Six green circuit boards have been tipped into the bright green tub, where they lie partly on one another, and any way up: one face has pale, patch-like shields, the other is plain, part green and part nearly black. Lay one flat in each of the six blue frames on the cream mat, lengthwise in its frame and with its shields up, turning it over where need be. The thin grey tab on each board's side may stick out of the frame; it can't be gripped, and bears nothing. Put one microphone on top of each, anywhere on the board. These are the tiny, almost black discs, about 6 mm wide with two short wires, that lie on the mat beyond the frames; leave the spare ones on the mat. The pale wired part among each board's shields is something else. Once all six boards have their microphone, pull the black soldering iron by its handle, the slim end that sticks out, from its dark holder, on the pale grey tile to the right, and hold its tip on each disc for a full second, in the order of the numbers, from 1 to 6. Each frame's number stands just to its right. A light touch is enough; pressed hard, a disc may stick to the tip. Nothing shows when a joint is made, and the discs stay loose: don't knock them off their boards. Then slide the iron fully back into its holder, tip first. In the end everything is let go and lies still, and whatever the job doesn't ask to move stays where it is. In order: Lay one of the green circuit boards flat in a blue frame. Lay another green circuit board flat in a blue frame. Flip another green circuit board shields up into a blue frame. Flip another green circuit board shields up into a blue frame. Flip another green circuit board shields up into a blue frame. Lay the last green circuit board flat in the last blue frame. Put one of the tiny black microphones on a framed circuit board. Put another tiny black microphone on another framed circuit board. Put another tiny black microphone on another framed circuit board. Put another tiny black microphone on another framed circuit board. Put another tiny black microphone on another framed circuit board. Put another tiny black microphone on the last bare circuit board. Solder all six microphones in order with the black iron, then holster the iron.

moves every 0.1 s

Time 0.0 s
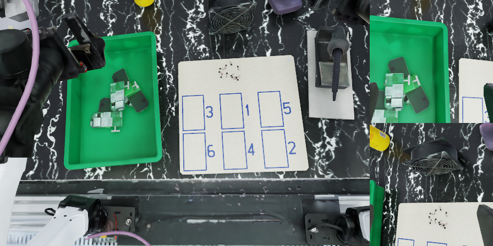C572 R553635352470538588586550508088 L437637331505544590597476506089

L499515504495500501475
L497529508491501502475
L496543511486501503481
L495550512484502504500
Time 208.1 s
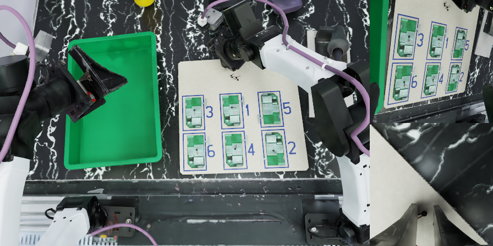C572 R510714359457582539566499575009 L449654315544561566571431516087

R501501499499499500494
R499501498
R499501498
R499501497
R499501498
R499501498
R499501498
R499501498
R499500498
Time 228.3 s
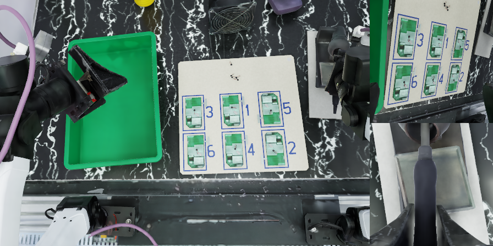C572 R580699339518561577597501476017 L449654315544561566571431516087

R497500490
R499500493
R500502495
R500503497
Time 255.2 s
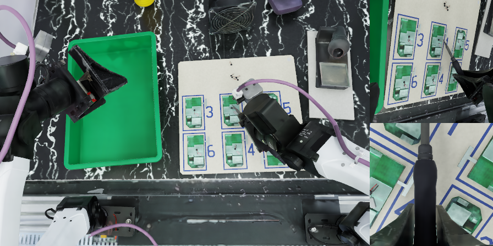C572 R527703304473583549585497553017 L449654315544561566571431516087

hold
hold
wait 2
R502503500500495497490
R504505501501490493490
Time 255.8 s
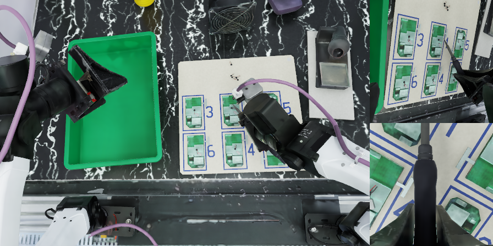C572 R527703304473582550584495554017 L449654315544561566571431516087

R504506501501489492490
R504509500500491493490
R504512498498494494490
R503511498498496496490
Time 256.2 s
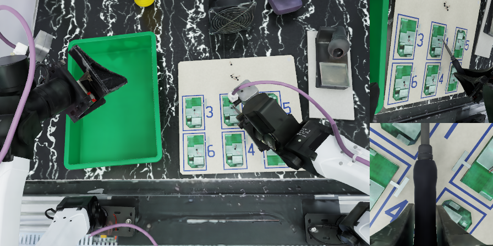C572 R527704305474583549580490560017 L449654315544561566571431516087

R503509498498498497490
R502507498498498498490
R502507497498499498490
R503507497498499498490
R503507497498499498490
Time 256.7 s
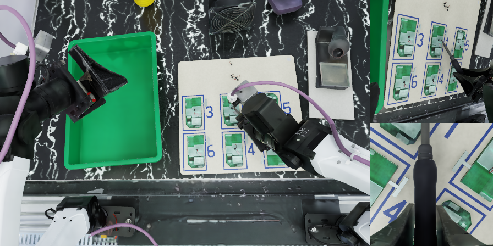C572 R527704305474583549579490560017 L449654315544561566571431516087

R502506497
R502505498
R502503498
R502502498
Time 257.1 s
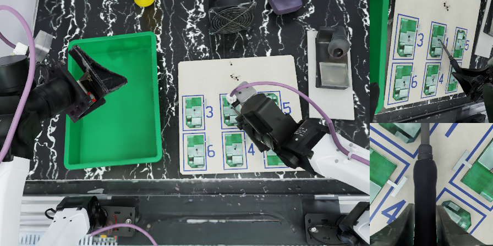C572 R528705305475584548579489561017 L449654315544561566571431516087

R501502498
R501502498
R501502498
R501502498
R501502497
R501502497
R501502498
R501502498
R501502498
R501501498
R501502498
R502501499
R501501499
hold
hold
hold
hold
hold
hold
hold
hold
hold
hold
R501501499
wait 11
R499486502503500503490
R497471504507500507490
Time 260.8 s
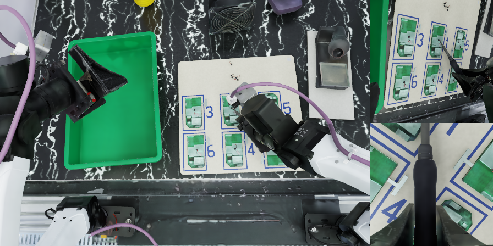C572 R528705304474584548578489561017 L449654315544561566571431516087

R504458493506501508490
R510450483504502509490
R518464471500504508490
R524482464496505507490
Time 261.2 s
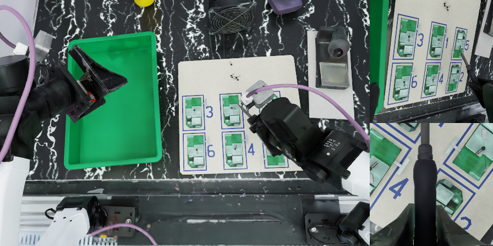C572 R532692300467578553580493559017 L449654315544561566571431516087

R526498459494506506490
R521505467493505504490
R519503468494505505490
R515500471495505506490
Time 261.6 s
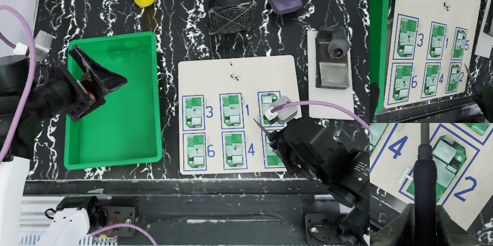C572 R540693289467579551583499555017 L449654315544561566571431516087

R516500470496504506490
R514499472496504506490
R510499479497503504490
R508503483495503501490
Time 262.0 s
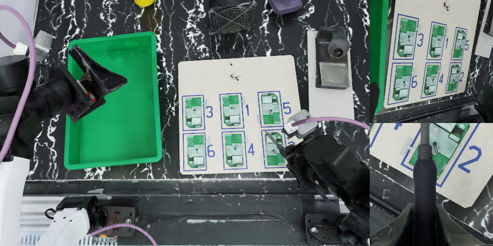C572 R545692282464578552585504552017 L449654315544561566571431516087

R506506486494502499490
R505506489495502499490
R504506491495502499490
R503503492496501499490
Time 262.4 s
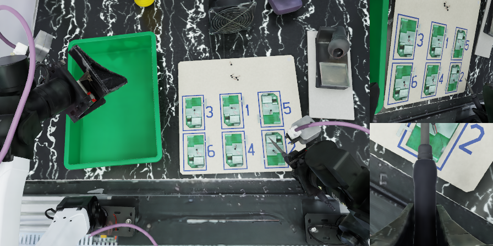C572 R547695278467582548586505551017 L449654315544561566571431516087

R502502493497501500490
R502502493497501500490
R502501493
R500500495
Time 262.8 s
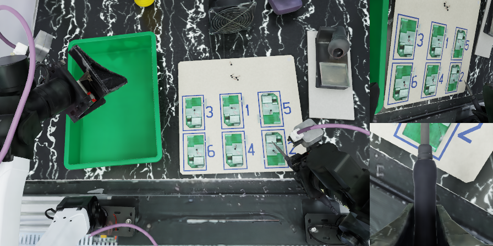C572 R549696276469583546587505550017 L449654315544561566571431516087

R498499498
R497498499
R497498501
R497498501
R496498501
R496498501
